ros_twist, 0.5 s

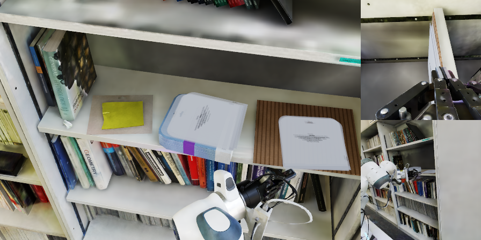R 653 -224 452, 55 -84 0, 1 1 -100, 0. Camera -5 -4 1354, 68 7 -73, 9 -100 -1

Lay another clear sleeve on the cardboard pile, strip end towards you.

twist: {linear: {x: 0.000, y: 0.001, z: -0.001}, angular: {x: 0.00, y: 0.00, z: 0.00}}
gripper: {position: 0.000}
